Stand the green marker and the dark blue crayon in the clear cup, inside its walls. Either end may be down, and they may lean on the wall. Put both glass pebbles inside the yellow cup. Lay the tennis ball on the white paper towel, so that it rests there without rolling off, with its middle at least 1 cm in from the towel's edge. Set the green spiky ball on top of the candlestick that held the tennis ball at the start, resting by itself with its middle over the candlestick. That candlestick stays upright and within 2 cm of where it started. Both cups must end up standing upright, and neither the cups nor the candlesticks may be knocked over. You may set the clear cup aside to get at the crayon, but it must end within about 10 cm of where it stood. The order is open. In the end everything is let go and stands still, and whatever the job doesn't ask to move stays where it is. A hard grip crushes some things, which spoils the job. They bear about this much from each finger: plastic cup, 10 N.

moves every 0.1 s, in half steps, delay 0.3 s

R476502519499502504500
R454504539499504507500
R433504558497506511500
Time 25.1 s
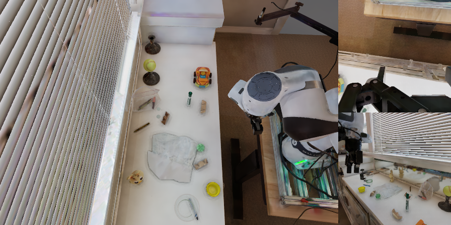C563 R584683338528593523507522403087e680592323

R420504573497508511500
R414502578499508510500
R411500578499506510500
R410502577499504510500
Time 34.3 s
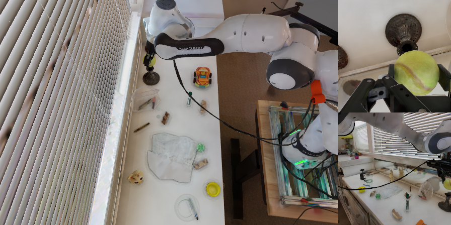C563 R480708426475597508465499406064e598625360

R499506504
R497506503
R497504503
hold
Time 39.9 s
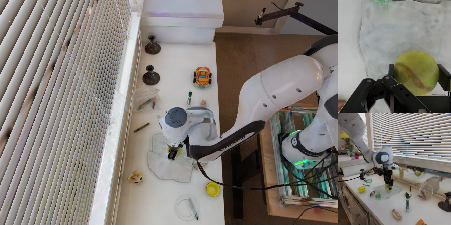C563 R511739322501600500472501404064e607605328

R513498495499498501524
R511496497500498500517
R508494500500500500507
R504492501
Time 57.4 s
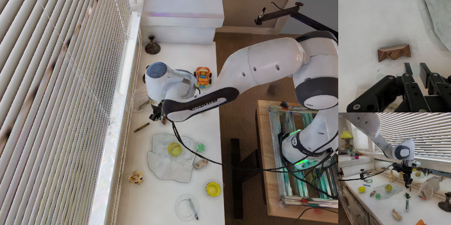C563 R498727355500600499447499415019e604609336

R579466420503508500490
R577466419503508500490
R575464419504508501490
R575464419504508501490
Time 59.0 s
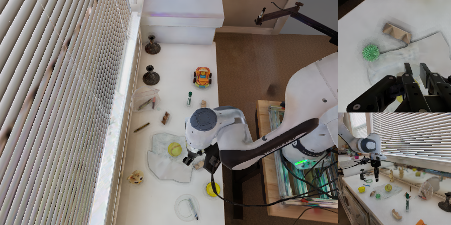C563 R532718306501600499440500420019e632592325

R561524431503508503490
R557526435503508503490
R544518454503508503490
R536514462503506503490
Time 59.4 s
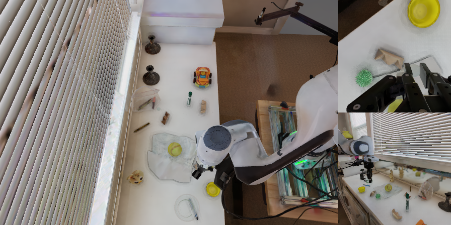C563 R540723295501600499438500421019e634592323

R529512470504506501490
R525512474504506501490
R522512474503506503490
R518512478501506501490
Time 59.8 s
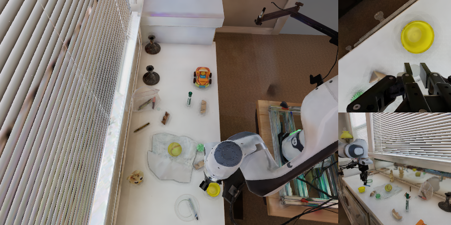C563 R546727287501600499437500422019e635591321

R515510481
R512510484
R511510483
R509510481
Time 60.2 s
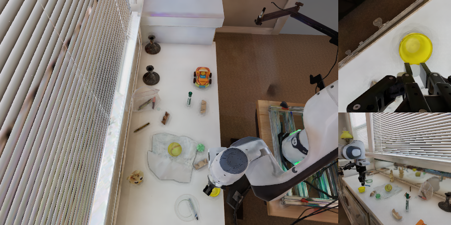C563 R549729284501600499436500423019e635592320

R509510481
R508506486
R504504490
R503500494
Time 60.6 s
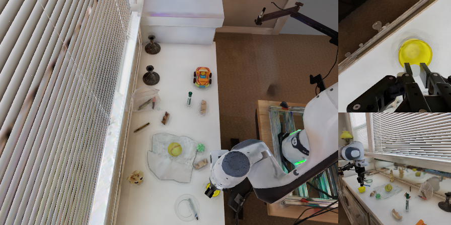C563 R550730282501600499436500423019e635592320

hold
hold
hold
hold
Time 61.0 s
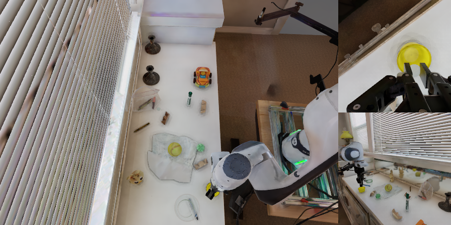C563 R551731281501600499436500423019e634592319

hold
hold
hold
R500510500
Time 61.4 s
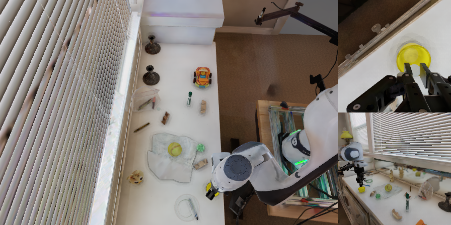C563 R551731281501600499435500424019e634592319

R500520497
R501528496
R503530494
R503530494
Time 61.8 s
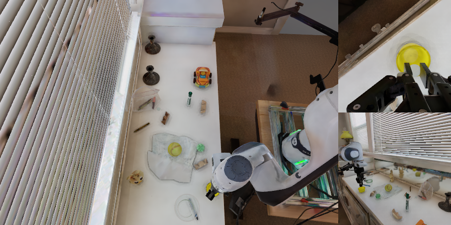C563 R551732281500600500435500424019e634592319

R503526494
R503524494
R503522494
R501518496
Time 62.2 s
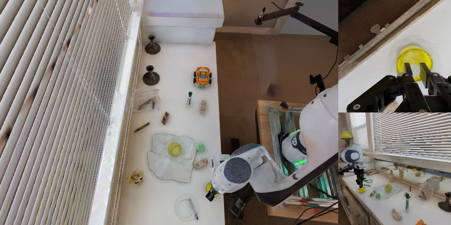C563 R551735280500600500435500424019e631593319

R500512497
R500508497
R499504499500500500514
R499502499500500500506
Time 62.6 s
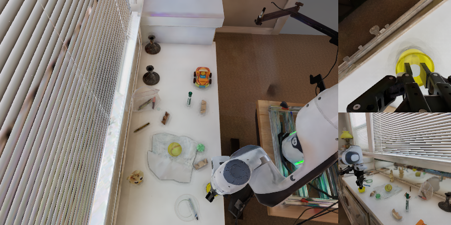C563 R552738279500600500435500424019e630594318

R499502499500500500506
hold
hold
hold
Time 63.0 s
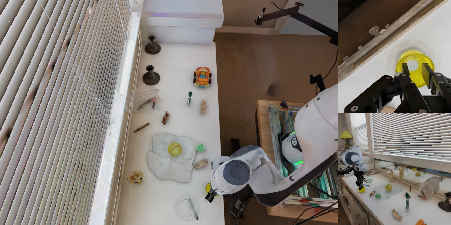C563 R552738279500600500435500424025e629594318

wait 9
R500470500
R500440500
R489424509493506493500
R481414517486512486500
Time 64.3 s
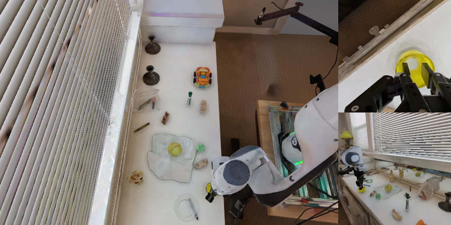C563 R551738279500600500435500424025e630593318

R465422528473518479500
R453436535464522474500
R443458531458526468500
R437476520457526467500
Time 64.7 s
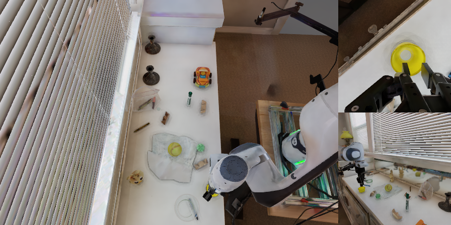C563 R547729280503600495430499428025e632593320

R429500496454526467500
R425516481454524467500
R443520473463516475500
R447526472466514478500
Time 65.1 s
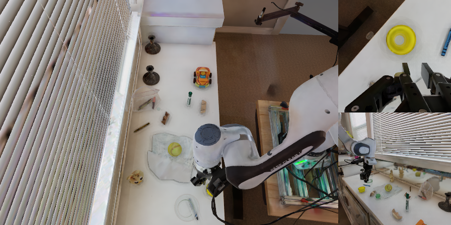C563 R539723287514596476420497441025e627594323

R454524473467514480500
R458518474468514481500
R463512478470510485500
R468508481473508488500
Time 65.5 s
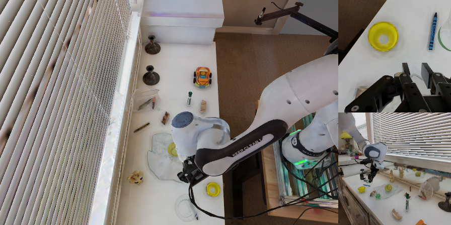C563 R531727286521590462414499450025e615600324

R476504482474508489500
R481502482476506491500
R483500483477506492500
R483500483479506493500
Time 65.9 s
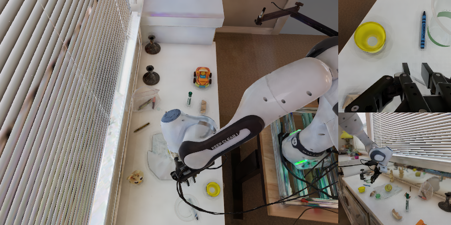C563 R526731285524585453411501455025e608605326

R483500483479506493500
R485498483480504495500
R491492483483502495500
R494488483486502497500
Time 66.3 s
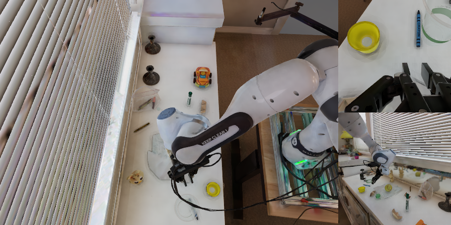C563 R524733285525582448409502458025e604608327

R495484482486502497500
R495482482487500499500
R497482483487500499500
R497486486489500500500
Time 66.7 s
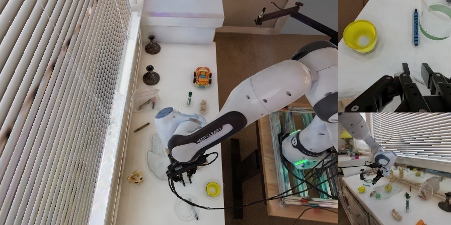C563 R524735285526580446409502459025e602609328

R498492493492500500500
R500498497
hold
hold
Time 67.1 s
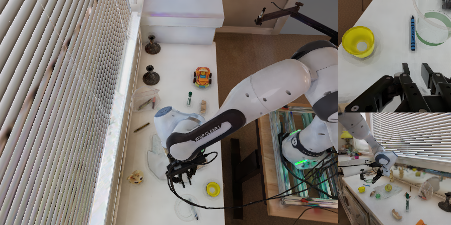C563 R523732283526577442409501459025e602610328

hold
hold
hold
hold
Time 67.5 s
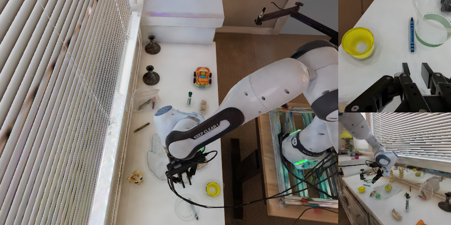C563 R523733283527576441409500459025e602610329

hold
R505520480501504501500
R510540457501508501500
R513556443501510501500
R518556443503510500500
R521546449506508500500
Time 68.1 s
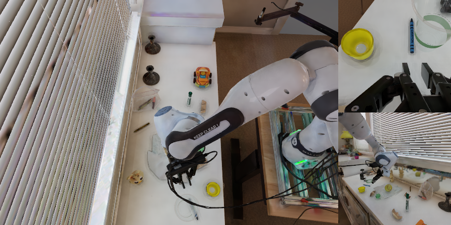C563 R523734280526576440408500461025e601611328

R519528460506506500500
R518516467504506501500
R518508470504506501500
R519506471506506500500
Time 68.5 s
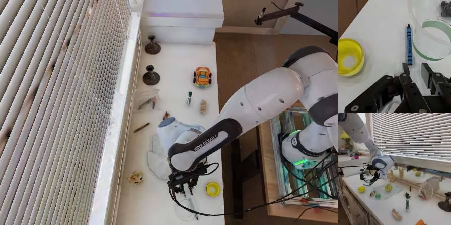C563 R525740272525575439408500462025e599612326

R517510480507504501500
R515512487507504501500
R511514497507506501500
R509516503506506500500
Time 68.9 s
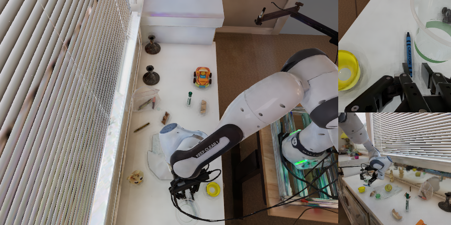C563 R527741267525575439407500462025e599613325

R507514504506506500500
R506512506506504500500
R506510506504504501500
R504508504504504501500
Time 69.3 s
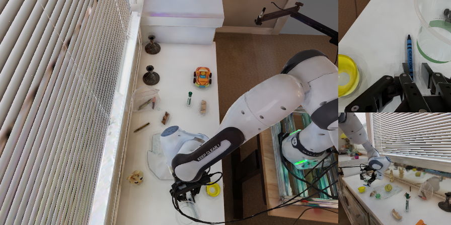C563 R527742267525575439407500462025e599613324

R504508504504504501500
R504508504504504501500
R506506503504504501474
R507502501504504501474
